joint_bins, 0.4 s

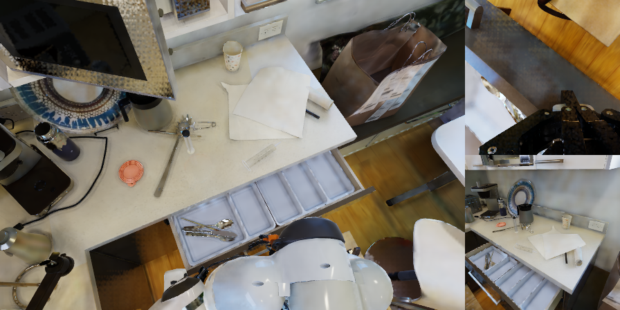R joints 27 7 44 -147 -38 127 67, 190 311 -62, 29 -41 -87, -47 73 -50, 1. Camera 108 236 1030, 40 -15 -90, -35 -94 0

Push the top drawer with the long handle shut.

136 148 105 138 51 123 216 1
